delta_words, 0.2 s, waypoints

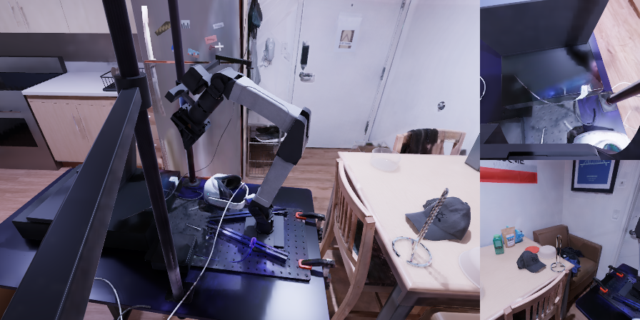R -158 401 719, -63 75 18, 28 1 96, 53. Camera 831, 0 54 84, 100 0 0

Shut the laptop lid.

R left 37 down 6 away 13 tipaway 2 tipleft 8 close 11
